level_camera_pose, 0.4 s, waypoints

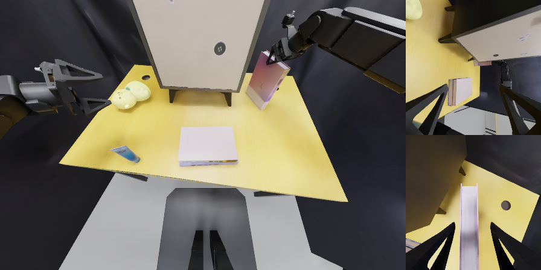R 320 272 536, -17 85 49, 94 -1 34, 66. L -302 231 285, 75 33 56, 41 -91 -1, 99. Base. Camera 503, 0 87 50, 100 0 0
R580568384483585549594499534066 L424558321575533556541409499099 B500500500

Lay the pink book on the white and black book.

R580571383483586547594500534065
